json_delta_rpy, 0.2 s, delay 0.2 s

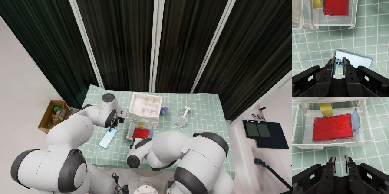R 253 35 75, 50 -6 -86, -15 -99 -2, 18. L 371 218 164, 0 1 -100, -99 12 0, 15. Camera -89 -6 1210, 56 3 -83, 8 -100 2

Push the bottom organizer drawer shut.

{"right": {"position": {"x": 15.4, "y": -1.5, "z": 0.6}}}
